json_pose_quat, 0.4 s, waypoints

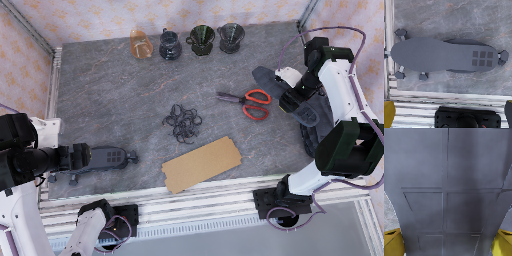R 306 -375 147, 1 -1 -100, 55 -83 1, 68. L 172 342 263, 33 7 -94, 2 -100 -7, 93. Camera -4 3 878, 33 -2 -94, -11 -99 -2
{"right": {"position": [0.306, -0.375, 0.147], "rotation": [0.007, 0.957, 0.289, 0.001], "gripper": 0.068}, "left": {"position": [0.172, 0.342, 0.263], "rotation": [0.036, -0.986, -0.002, -0.166], "gripper": 0.093}}

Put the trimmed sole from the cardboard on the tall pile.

{"right": {"position": [0.268, -0.493, 0.132], "rotation": [0.006, 1.000, 0.030, 0.002], "gripper": 0.027}}
